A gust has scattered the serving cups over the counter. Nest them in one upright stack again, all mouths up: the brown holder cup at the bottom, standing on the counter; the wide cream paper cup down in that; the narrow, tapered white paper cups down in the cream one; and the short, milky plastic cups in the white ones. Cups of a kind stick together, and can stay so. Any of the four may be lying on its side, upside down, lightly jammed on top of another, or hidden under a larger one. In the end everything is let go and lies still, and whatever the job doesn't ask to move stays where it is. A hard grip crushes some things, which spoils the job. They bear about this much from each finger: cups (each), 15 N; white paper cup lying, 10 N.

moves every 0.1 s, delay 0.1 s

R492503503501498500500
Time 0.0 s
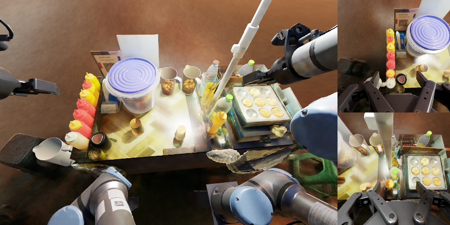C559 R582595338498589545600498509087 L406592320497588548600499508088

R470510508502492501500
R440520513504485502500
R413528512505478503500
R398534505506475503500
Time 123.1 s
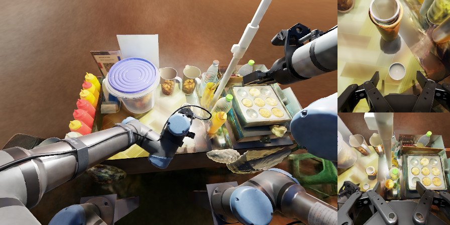C559 R582595338498589545600498509087 L523679325514594531591500458088

L500502501
L501505501
L501506501
L501506501
L500505501
L500505500
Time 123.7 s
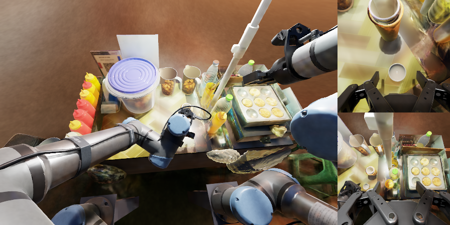C559 R582595338498589545600498509087 L524681325514594531591500458088

L500505500
L500505500
L500505500
L500504500
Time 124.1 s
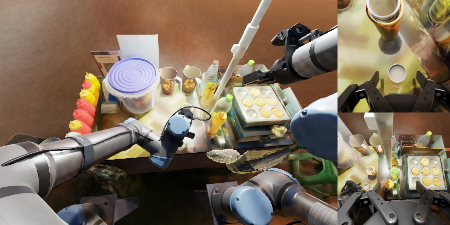C559 R582595338498589545600498509087 L524682325514594531591500458088

L500503500
L500503500
L500503500
L500504500
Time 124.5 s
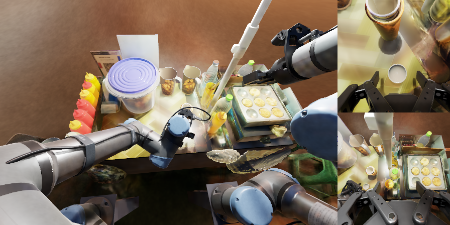C559 R582595338498589545600498509087 L524683325514594531591500458088

L500504500
L500504500
L500504500
L500504500
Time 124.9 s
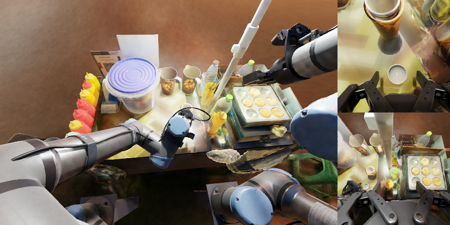C559 R582595338498589545600498509087 L524684326514594531591500458088

L500504500
L500503500
L499502500
hold
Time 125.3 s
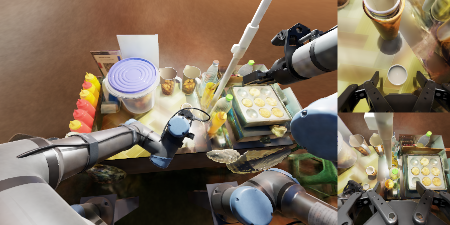C559 R582595338498589545600498509087 L524685326514594531591500458088

hold
hold
hold
L500501500500500500460
L500500500500500500460
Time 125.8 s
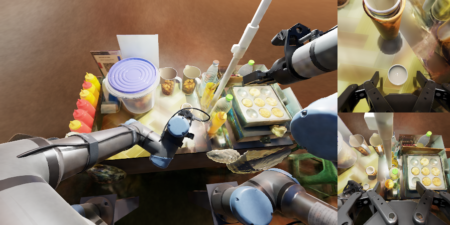C559 R582595338498589545600498509087 L524685326514594531591500458088

L500500500500500500460
L500500500500500500476
L500500500500500500492
hold
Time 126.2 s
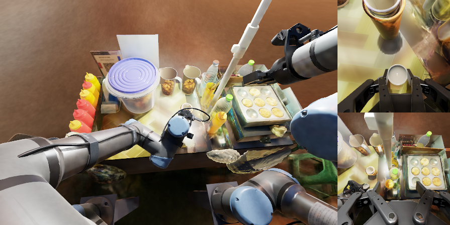C559 R582595338498589545600498509087 L524685326514594531591500458047

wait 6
L500496500
L500491500
L500488501
L501487501
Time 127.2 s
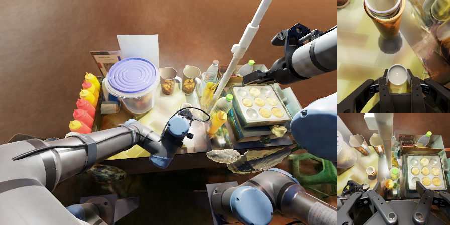C559 R582595338498589545600498509087 L524684325514594530591500458047

L501488501
L501487501
L501491501
L501495501
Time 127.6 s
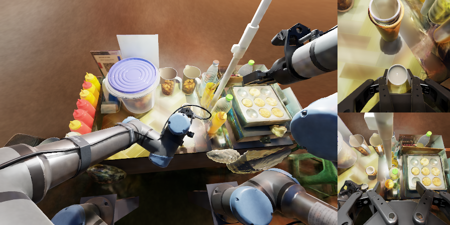C559 R582595338498589545600498509087 L524680325514594530591500458047

L501499501
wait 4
L503493506
L507474519
L511450534
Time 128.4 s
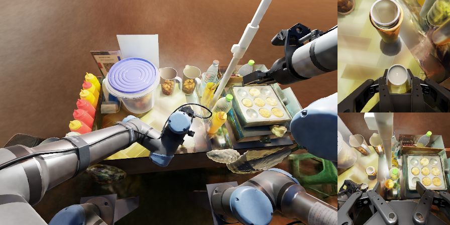C559 R582595338498589545600498509087 L524677327514594531591500458047

L511432541
L508432537
L504449524
L501475511
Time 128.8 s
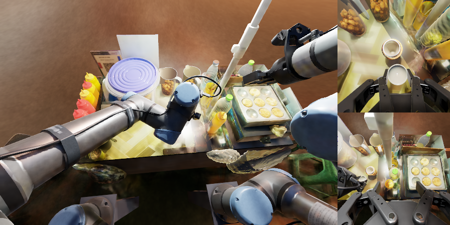C559 R582595338498589545600498509087 L528655340514594531591500458047

L500494502
hold
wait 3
L504502516
L513507547
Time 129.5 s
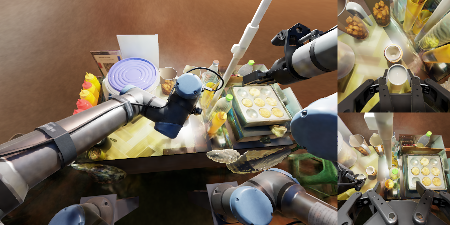C559 R582595338498589545600498509087 L528651342514594531591500458047

L516510560
L510508539
L502503512
hold
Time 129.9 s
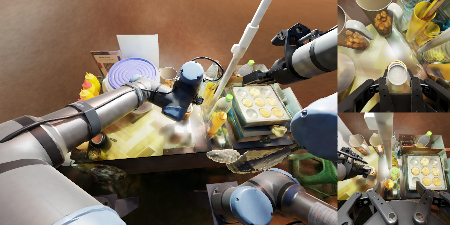C559 R582595338498589545600498509087 L532654358514594531591500458047

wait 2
L500504500
L500508500
L500511500
L500511500
L500510500
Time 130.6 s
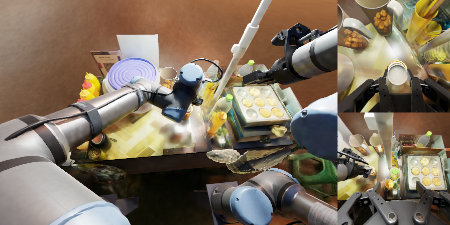C559 R582595338498589545600498509087 L532656358514594531591500458047

L500510499500500499500
L500509499
L500508499
L500507500
